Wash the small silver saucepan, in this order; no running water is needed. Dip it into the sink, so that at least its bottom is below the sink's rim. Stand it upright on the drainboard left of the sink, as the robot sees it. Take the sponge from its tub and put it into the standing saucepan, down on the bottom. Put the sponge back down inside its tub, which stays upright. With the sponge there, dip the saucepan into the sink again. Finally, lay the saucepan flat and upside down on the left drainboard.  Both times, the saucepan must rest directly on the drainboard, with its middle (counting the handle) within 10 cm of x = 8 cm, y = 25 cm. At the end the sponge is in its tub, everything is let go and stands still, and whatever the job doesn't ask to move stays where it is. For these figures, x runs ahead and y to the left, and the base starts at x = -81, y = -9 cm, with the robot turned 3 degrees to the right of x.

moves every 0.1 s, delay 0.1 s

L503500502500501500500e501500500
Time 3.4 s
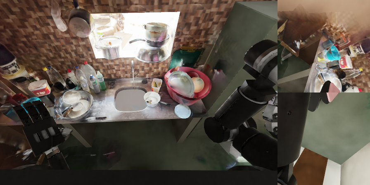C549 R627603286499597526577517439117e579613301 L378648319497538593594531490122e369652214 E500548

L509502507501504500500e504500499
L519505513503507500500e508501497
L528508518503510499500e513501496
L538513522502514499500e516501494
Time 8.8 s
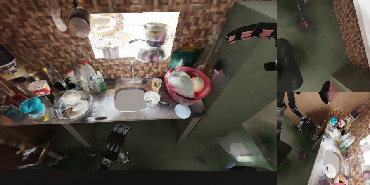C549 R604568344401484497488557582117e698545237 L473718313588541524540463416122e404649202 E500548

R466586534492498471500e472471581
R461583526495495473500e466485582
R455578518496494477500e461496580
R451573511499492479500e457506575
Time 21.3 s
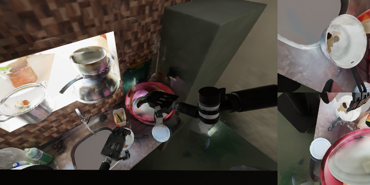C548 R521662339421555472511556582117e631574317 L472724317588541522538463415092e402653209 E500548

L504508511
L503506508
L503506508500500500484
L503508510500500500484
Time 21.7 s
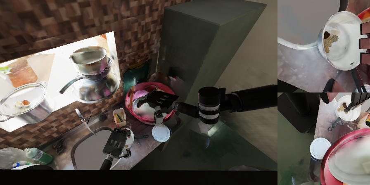C548 R521662339421555472511556582117e631574317 L473728321588541522538463415075e403654215 E500548

L503508511
L503506509
L503506509500500500484
L503508510500500500484
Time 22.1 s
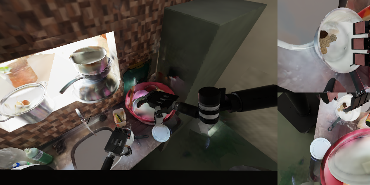C548 R521662339421555472511556582117e631574317 L475731325588541522538463415050e405655221 E500548

L503508510
L503506508
L502508506500500500494
L502512505500500500494
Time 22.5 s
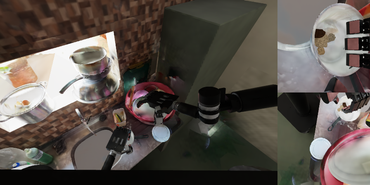C548 R521662339421555472511556582117e631574317 L476734328588541522539463415048e407655227 E500548

L502513505
L501507504
L501507502
L501512500
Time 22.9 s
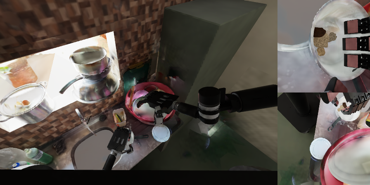C548 R521662339421555472511556582117e631574317 L476739330588541522539463415046e410655232 E500548

L501513500
L500510501
L500510501
L500513500
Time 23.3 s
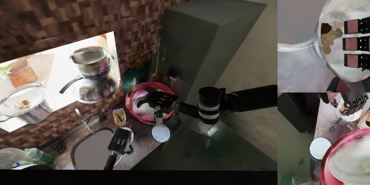C548 R521662339421555472511556582117e631574317 L476744330588541522539463416046e414654237 E500548

L501513501
L501508503
L501512501500500500495
L502512503500500500495
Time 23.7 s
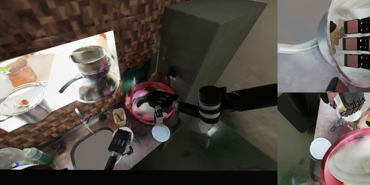C548 R524658342421555471510557582117e635570321 L480745332588541523540463416043e426649243 E500548

L500510501e494512500
L501503503500500500488e493506502
R500497500 L502501504500501500489
R500497500 L503500505501501500490
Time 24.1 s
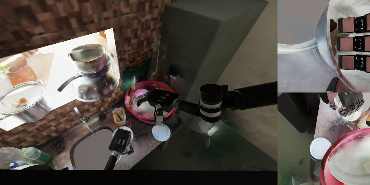C548 R521660344421555472510557582117e632572323 L477749336588541523539463416030e421654247 E500548

R500498500 L502501505501500500488
L502502505500500500492
L502501505500500500490
L502501504500500500495
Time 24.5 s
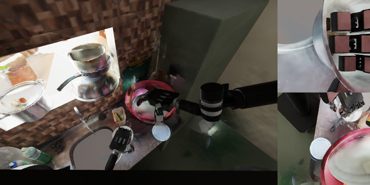C549 R520655341421555472510557582117e631567319 L477744334588541522539463416009e420650244 E500548

L502501504500500500491
L502495500
L501488496
L497475493
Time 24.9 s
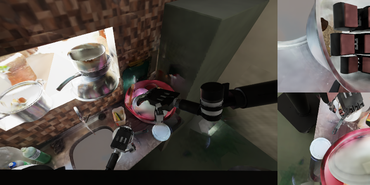C549 R520654341421555472510557582117e631566319 L479742334588542521538463415000e417650242 E500548

L501464487
L501460485
L502460484
L501478491
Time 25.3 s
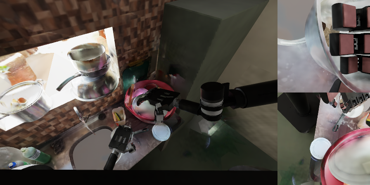C549 R520654341421555472510557582117e631566319 L480724329588542522538464415000e408653226 E500548

L500496497
hold
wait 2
L490505498500498500500e495501497
L463514491500495499500e484502488
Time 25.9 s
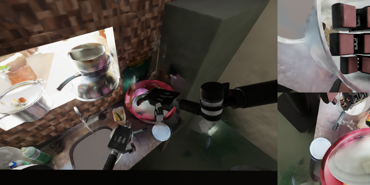C549 R520654341421555472510557582117e631566319 L479723328588541523539463416000e406652220 E500548

L433524481500493500500e469502477
L411527471501492501500e459500468
L402522463503493501500e453496463
L405514458504496501500e451491463
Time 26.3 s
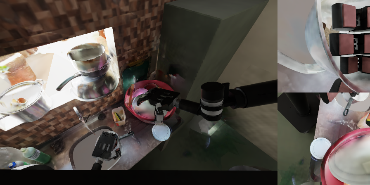C549 R520654341421555472510557582117e631566319 L443733317585539534548464420000e391652209 E500548

L419505459503499501500e455488466
L439500465503501501500e464488473
L465499477e478492484
L487501491e491497494
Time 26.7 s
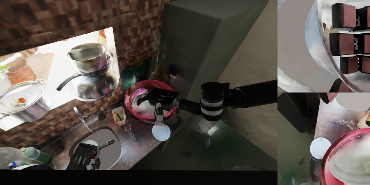C549 R520654341421555472510557582117e631566319 L419733305585537536548468419000e377648199 E500548

L497500499
hold
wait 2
L500506500
L500512500
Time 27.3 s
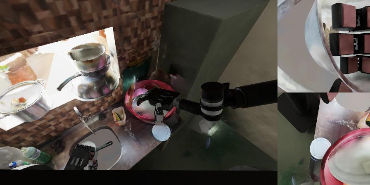C549 R520654341421555472510557582117e631566319 L417734303585538536549468419000e375648198 E500548

L501514500
L501511501
L500511501
L500513500
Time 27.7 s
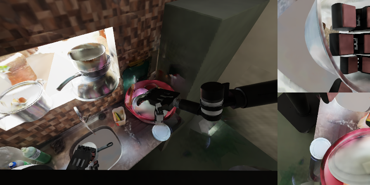C549 R520654341421555472510557582117e631566319 L417739303585538536549468419000e377650202 E500548

L501514501
L501511501
L500511501
L500513500
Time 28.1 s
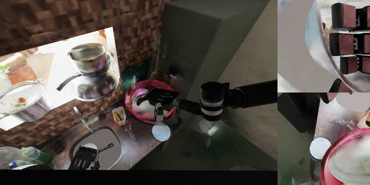C549 R520654341421555472510557582117e631566319 L417745303585538536549468419000e380652207 E500548

L501514501
L501511501
L501510501
L500513500
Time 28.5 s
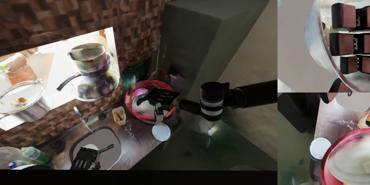C549 R520654341421555472510557582117e631566319 L417749303585538536549468419000e384654213 E500548

L501514501
L501510501
L503488500
L500478501
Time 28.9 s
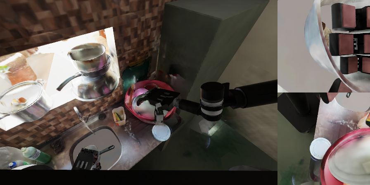C549 R520654341421555472510557582117e631566319 L418752304585538536548468418000e389654218 E500548

L494463500
L498451500
L497446498
L498470498
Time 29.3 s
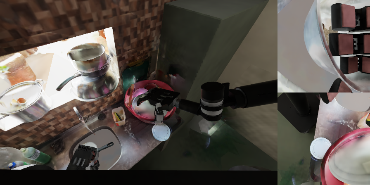C549 R520654341421555472510557582117e631566319 L417735304585538536548468418000e377649201 E500548

L499493498
hold
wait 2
L493497501501495499500e505499497
L472493501502480496500e521496490
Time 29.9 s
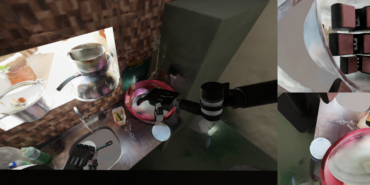C549 R520654341421555472510557582117e631566319 L416730304584537539551469420000e378646194 E500548

L445494489502462494500e540492483
L425503462499450495500e551487480
L421514431493447497500e551483480
L436518416490454499500e543482484
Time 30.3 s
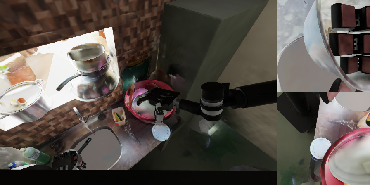C549 R520654341421555472510557582117e631566319 L390730293550534580585465461000e391642189 E500548

L464512434492471500500e528488490
L489505472496489500500e511495496
L498501495
hold
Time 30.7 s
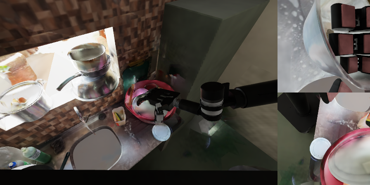C549 R520654341421555472510557582117e631566319 L376734273520541589593463496000e402638185 E500548

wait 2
L500506500
L500512501
L500511502
L500511501
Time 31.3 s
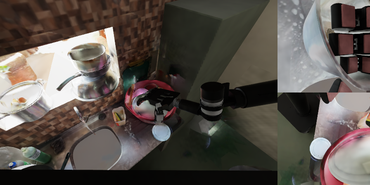C549 R520654341421555472510557582117e631566319 L376737273520541589593463496000e402640187 E500548

L500513500
L500509501
L501507501
L501508501
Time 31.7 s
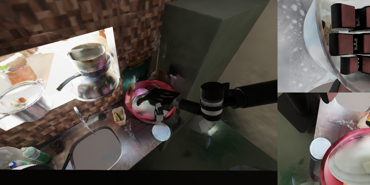C549 R520654341421555472510557582117e631566319 L376741273520541589593463496000e402642192 E500548

L500508501
L500507500
L502504498500500500514
L504501497500500500512
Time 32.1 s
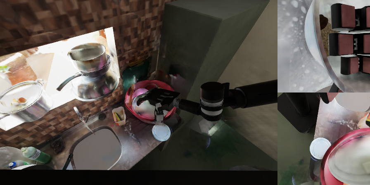C549 R520654341421555472510557582117e631566319 L376744273520541589593463496004e402644194 E500548

L504501496500500500516
L504501495500500500508
L504500495500500500513
L504500495500500500510
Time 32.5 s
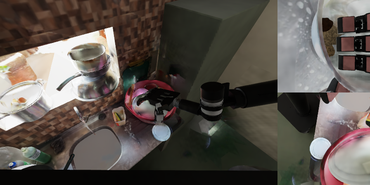C549 R520654341421555472510557582117e631566319 L378744271520541589593463496031e403644195 E500548

L504501495500500500514
L505501495500500500510
L504484497
L502467498
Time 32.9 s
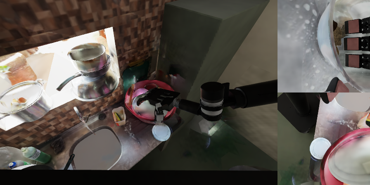C549 R520654341421555472510557582117e631566319 L379743269520541589593463496045e404642193 E500548

L501463496501500499508
L502464496500500500507
L502467496500500500522
L502470496500500499520
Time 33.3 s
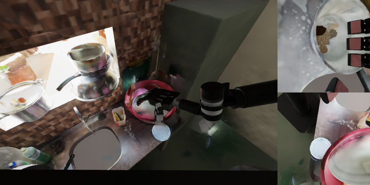C549 R520654341421555472510557582117e631566319 L380728269520541589593463496060e404633179 E500548

L502472496500500500534
L502473496500500500526
L501486498500500500509
L500497499
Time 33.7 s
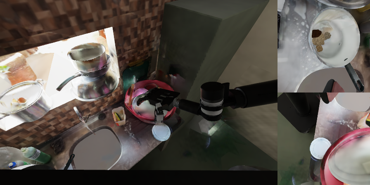C549 R520654341421555472510557582117e631566319 L381716267520541589593463496101e405626172 E500548

hold
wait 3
L507500511502503499500e499504503
L525500542506512497500e496514513
L548499576510523496500e491527526
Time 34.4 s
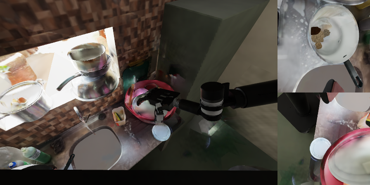C549 R520654341421555472510557582117e631566319 L386716275528537589591461487101e403630176 E500548

L568495598513531495500e486536539
L583491606513537496500e483541551
L589491600510541499500e481540560
L584494587506540503500e480536566
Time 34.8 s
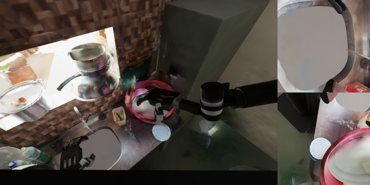C549 R520654341421555472510557582117e631566319 L417714312569520570571461442101e399642191 E500548

L569500573503536508500e480530568
L549506560500530511500e482522566
L528509548498523512500e484514558
L513508537498516511500e488508545
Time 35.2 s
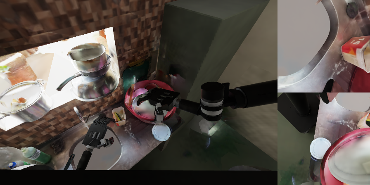C549 R520654341421555472510557582117e631566319 L444716340592528529537468413101e391654217 E500548

L504505523499508508500e493504527
L500501509500502503500e497501510
hold
hold
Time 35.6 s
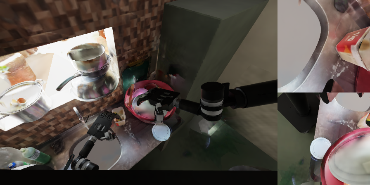C549 R520654341421555472510557582117e631566319 L446717348591537518530469410101e388656228 E500548

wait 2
Le484501505
Le471502510
Le468501514
L502500499e466500517
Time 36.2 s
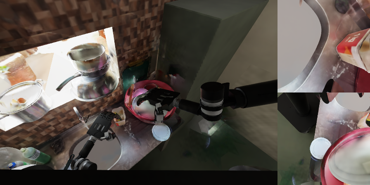C549 R520654341421555472510557582117e631566319 L445718349591536521533468411101e381656231 E500548

L504499497501503501500e463498521
L506498495501505503500e461497524
L505500495501505504500e461495528
L502502495501504505500e481498511
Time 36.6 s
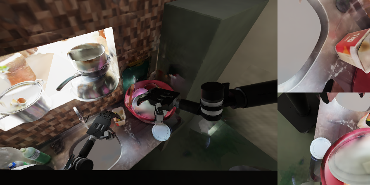C549 R520654341421555472510557582117e631566319 L446716349592534520531468410101e373656236 E500548

L500505495500502504500e476496518
L499503496e488498507
L499504497e486497510
L499504497e496500502
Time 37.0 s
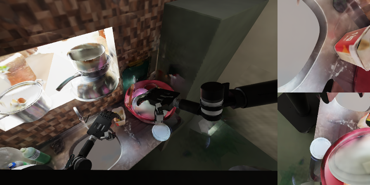C549 R520654341421555472510557582117e631566319 L446717349591536518530470410101e369655238 E500548

L499502499e492498507
L499503498e500500499
Le495499505
L500503498e502500497
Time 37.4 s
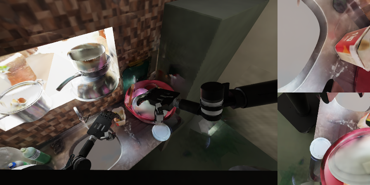C549 R520654341421555472510557582117e631566319 L446717348591537518530470410101e368655239 E500548

Le496499504
L499502498e502501497
Le497499503
L499502499e503501496
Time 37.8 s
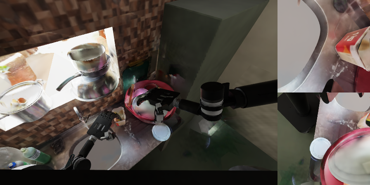C549 R520654341421555472510557582117e631566319 L446718348591537518531469410101e368655240 E500548

Le497499504
L500502498e503501497
Le497499503
L499502499e503501496
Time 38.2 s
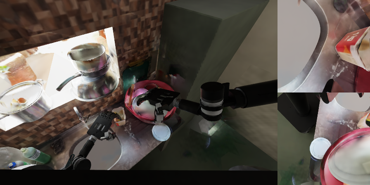C549 R520654341421555472510557582117e631566319 L446718348591537518531469410101e368655240 E500548

Le497499503
L500502498e503501496
L501499501e497499504
L499501499e503501497
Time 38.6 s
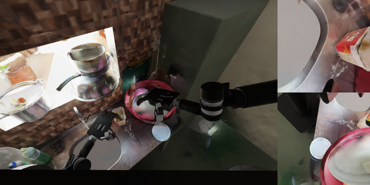C549 R520654341421555472510557582117e631566319 L446718348591537518530469410101e368655240 E500548

Le497499503
L499502498e503501497
Le497499504
L500502499e503501497
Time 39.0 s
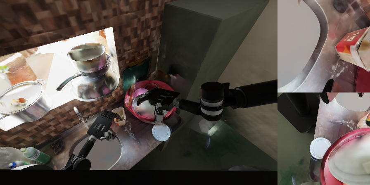C549 R520654341421555472510557582117e631566319 L446717348591537518530469410101e368655240 E500548

Le497499504
L499502498e503501496
L500499501e497499503
L500502499e503501497
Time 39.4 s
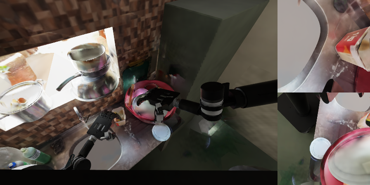C549 R520654341421555472510557582117e631566319 L446718348591537518531469410101e368655240 E500548

L500499501e497499504
L499502499e503501496
Le497499503
L500501498e503501496
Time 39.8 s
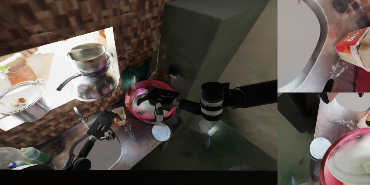C549 R520654341421555472510557582117e631566319 L446718348591537518530469410101e368655240 E500548

Le497499503
L499502499e503501497
Le497499504
L500502498e503501496
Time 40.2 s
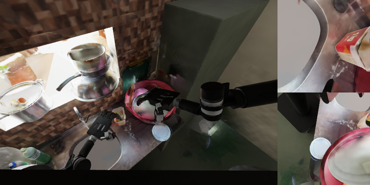C549 R520654341421555472510557582117e631566319 L446718348591537518531469410101e368655240 E500548

Le497499503
L499502499e503501497
L500499502e497499504
L499502499e503501496
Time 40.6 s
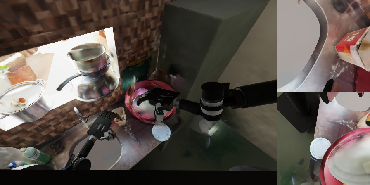C549 R520654341421555472510557582117e631566319 L446718348591537518531469410101e368655240 E500548

L500499501e497499503
L500502498e503501496
Le497499503
L499501499e503501497
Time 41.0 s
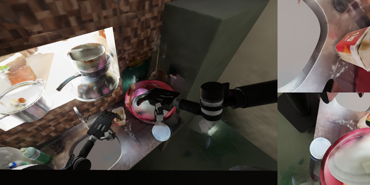C549 R520654341421555472510557582117e631566319 L446718348591537518530469410101e368655240 E500548

L500498501e496499503
L499502498e503501497
Le497499504
L500502499e503501497
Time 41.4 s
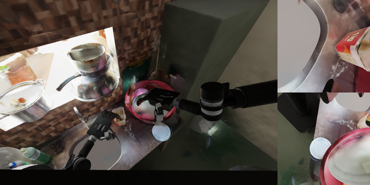C549 R520654341421555472510557582117e631566319 L446718348591537518531469410101e368655240 E500548

L501499501e497499504
L499501499e503501496
Le497499503
L499502498e503501497
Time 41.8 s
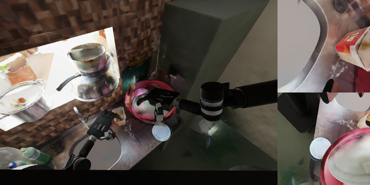C549 R520654341421555472510557582117e631566319 L446717348591537518530469410101e368655240 E500548

hold
L500502499
hold
hold
